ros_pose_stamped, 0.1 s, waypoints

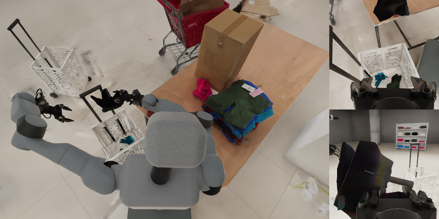R 591 348 294, 35 90 -26, 93 -36 1, 51. L 439 594 257, 22 -51 -83, -92 -40 0, 88. Camera -152 -5 1287, 53 -1 -85, 1 -100 2
right_pose: {position: {x: 0.5908, y: 0.3477, z: 0.2939}, orientation: {x: -0.655, y: -0.450, z: -0.503, w: 0.340}}
right_gripper: {position: 0.0505}
left_pose: {position: {x: 0.4387, y: 0.5944, z: 0.2570}, orientation: {x: 0.800, y: -0.525, z: 0.243, w: 0.158}}
left_gripper: {position: 0.0879}

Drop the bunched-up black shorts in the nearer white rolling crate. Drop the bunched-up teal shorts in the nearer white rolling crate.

right_pose: {position: {x: 0.5900, y: 0.3516, z: 0.2952}, orientation: {x: -0.655, y: -0.447, z: -0.504, w: 0.343}}
right_gripper: {position: 0.0122}
left_pose: {position: {x: 0.4390, y: 0.5951, z: 0.2574}, orientation: {x: 0.801, y: -0.524, z: 0.243, w: 0.159}}
left_gripper: {position: 0.0890}
